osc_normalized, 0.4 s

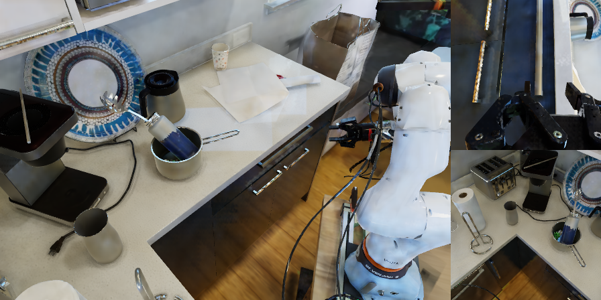R 172 -518 -47, 96 14 -23, 24 -11 96, 55. Camera 295 501 824, 22 -65 -72, -95 -32 0

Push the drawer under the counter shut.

[-0.003, -0.004, -0.002, 0.000, 0.000, 0.000, -0.25]
